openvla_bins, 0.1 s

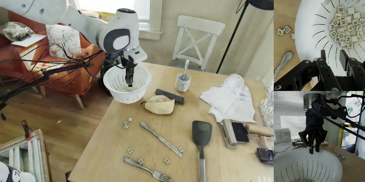R -31 -42 782, 2 71 70, 10 -70 71, 30. Camera 688, -2 -72 -70

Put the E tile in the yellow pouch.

128 136 119 128 125 125 88
